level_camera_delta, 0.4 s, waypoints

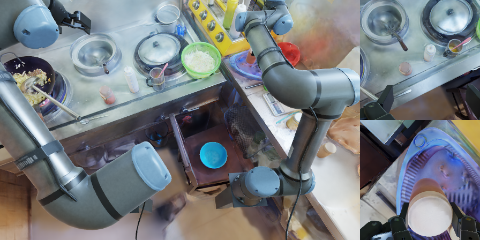R 406 824 851, 0 100 0, 38 -1 92, 52. L -344 453 557, 2 89 46, 100 -1 -4, 88. Camera 999, -1 89 46, 100 1 0

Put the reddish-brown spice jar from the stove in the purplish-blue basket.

R500532502500500500460 L500500500
